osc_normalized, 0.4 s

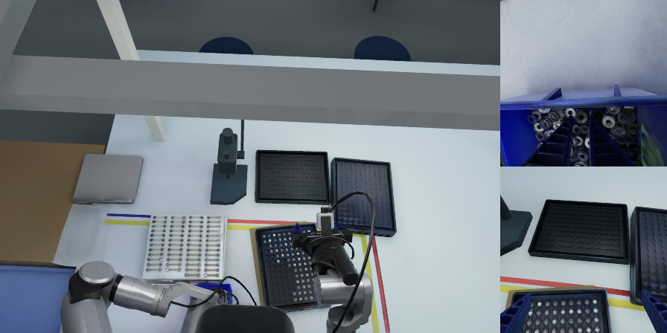R 443 -220 225, 80 11 -59, 14 -99 0, 103. L 212 54 32, 14 -17 -97, -99 0 -15, 17. Camera 80 -24 1280, 46 0 -89, 4 -100 2

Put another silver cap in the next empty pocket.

[0.000, 0.000, 0.000, 0.000, 0.000, 0.000, -1.00, 0.001, -0.003, 0.002, 0.000, 0.000, 0.000, 1.00]
